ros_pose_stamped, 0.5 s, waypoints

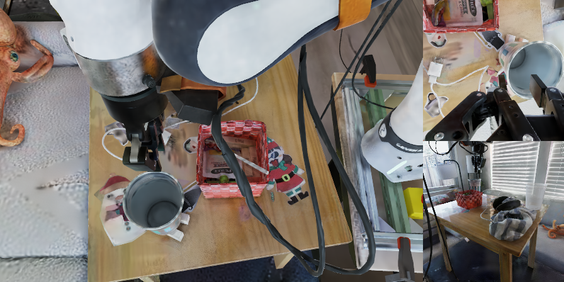R 551 214 204, -4 17 -98, 1 99 17, 34. Camera 452 415 660, 3 -45 -89, -100 -5 -1
pose: {position: {x: 0.5513, y: 0.2144, z: 0.2038}, orientation: {x: -0.001, y: -0.996, z: -0.084, w: 0.022}}
gripper: {position: 0.0344}

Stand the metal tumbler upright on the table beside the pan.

pose: {position: {x: 0.5573, y: 0.2233, z: 0.1278}, orientation: {x: -0.004, y: -0.998, z: -0.067, w: 0.006}}
gripper: {position: 0.0341}
